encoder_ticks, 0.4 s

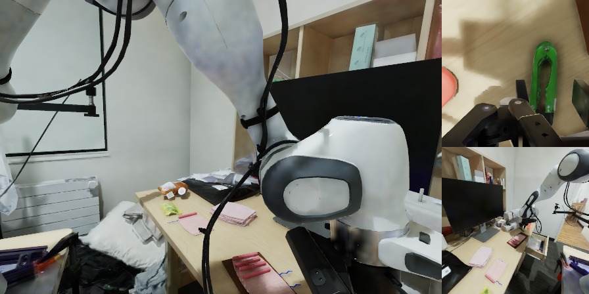R joints -31 39 -3 -110 8 159 -8, 547 -365 36, 13 -7 -99, 51 86 0, 41. Camera 206 -477 374, 52 84 -15, 85 -52 3
1700,2497,2016,796,2136,3856,1959,41

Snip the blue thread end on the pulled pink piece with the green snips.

1702,2493,2015,794,2136,3855,1959,40
